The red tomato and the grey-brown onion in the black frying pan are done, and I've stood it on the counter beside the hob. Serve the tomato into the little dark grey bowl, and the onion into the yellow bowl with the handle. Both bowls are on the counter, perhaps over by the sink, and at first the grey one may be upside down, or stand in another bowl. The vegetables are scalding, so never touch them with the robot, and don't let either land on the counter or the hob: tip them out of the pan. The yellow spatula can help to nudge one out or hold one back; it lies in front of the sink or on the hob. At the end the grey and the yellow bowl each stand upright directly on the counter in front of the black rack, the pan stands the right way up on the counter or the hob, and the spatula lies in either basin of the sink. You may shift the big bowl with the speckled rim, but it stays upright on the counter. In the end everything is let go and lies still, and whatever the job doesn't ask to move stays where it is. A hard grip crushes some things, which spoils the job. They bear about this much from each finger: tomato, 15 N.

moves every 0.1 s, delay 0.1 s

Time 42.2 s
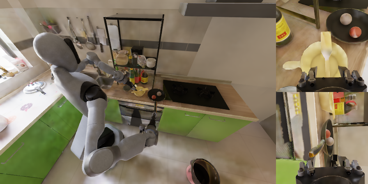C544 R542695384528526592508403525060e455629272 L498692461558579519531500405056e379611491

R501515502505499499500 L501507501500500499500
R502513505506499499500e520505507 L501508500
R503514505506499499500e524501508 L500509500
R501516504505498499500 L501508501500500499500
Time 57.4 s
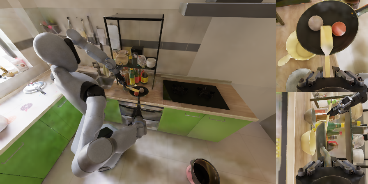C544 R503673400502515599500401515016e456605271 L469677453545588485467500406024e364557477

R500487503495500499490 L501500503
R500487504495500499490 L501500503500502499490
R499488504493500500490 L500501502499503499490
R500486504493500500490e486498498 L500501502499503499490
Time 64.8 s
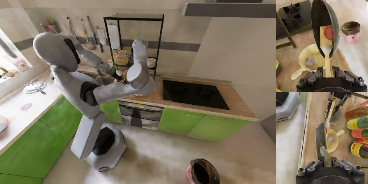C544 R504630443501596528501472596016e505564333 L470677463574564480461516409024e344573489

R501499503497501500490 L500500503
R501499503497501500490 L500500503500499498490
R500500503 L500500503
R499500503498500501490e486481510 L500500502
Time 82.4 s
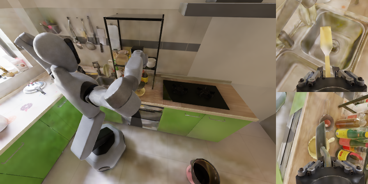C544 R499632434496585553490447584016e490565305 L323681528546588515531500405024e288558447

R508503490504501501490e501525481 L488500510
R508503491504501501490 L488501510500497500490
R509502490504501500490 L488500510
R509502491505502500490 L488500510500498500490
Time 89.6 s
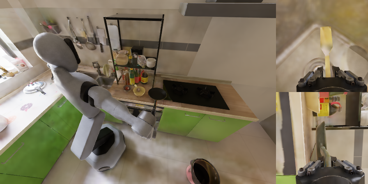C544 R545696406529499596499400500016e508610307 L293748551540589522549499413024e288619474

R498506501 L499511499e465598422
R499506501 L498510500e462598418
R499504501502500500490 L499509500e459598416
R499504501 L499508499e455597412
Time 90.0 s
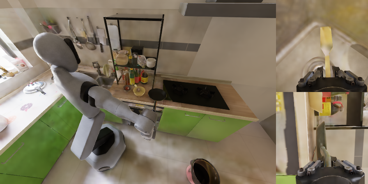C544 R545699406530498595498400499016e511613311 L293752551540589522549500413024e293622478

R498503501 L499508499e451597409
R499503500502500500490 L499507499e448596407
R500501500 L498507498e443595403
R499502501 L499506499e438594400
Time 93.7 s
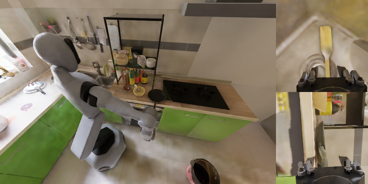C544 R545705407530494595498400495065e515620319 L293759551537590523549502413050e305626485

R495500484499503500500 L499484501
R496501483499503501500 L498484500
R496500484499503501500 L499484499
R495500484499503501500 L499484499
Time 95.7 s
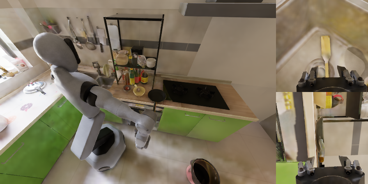C544 R539705388542497591498400497065e512616313 L292739550537590523549502413050e300605484

R499500493 L499495500
R499500493500502501500 L499494499
R499501493 L499494499
R498501494 L499495499
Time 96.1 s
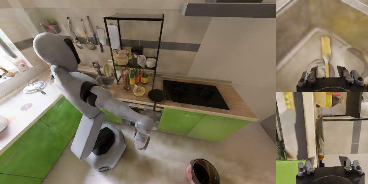C544 R539704386544497590498400498065e512616312 L292737550537590523549502413050e300603483

R499500495500501500500 L500495499
R499499495 L500496499
R499499497 L500498499e495498496
R500499498 Le495499497
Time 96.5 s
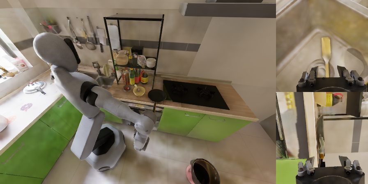C544 R538705384545498590499400498065e511616311 L292735550537590523549502413050e299601483

hold
hold
hold
hold
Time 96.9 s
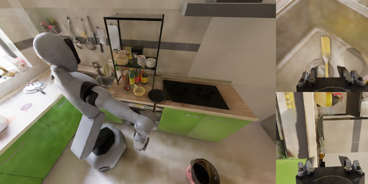C544 R538705384545497589499400498065e511616311 L292735550537590523549502413050e298601482

hold
hold
hold
hold
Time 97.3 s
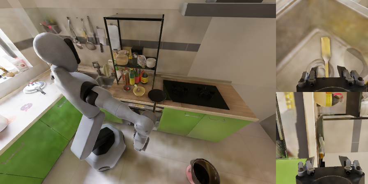C544 R538704384545497589499400498065e511616311 L292735550537590523549502413050e298601482

hold
hold
hold
hold
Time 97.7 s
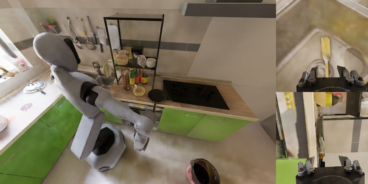C544 R538704384545497589499400498065e511616311 L292735550537590523549502413050e298601482

hold
hold
hold
hold
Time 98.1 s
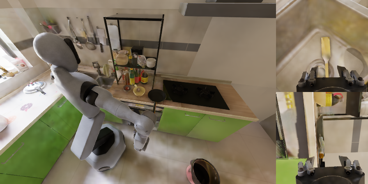C544 R538704384545497589499400498065e511616311 L292735550537590523549502413050e298601482

hold
hold
hold
hold
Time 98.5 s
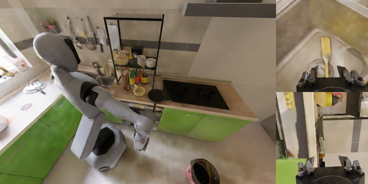C544 R538704384545497589499400498065e511616311 L292735550537590523549502413050e298601482

done
